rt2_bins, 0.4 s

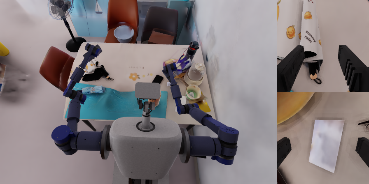R 669 -256 49, 22 -36 -91, -86 -50 -1, 71. L 771 448 242, 47 10 -88, 62 -74 24, 36. Camera -138 28 1286, 48 2 -88, 4 -100 0

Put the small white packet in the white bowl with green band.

0 128 129 125 128 127 128 32 128 128 128 128 128 128 144
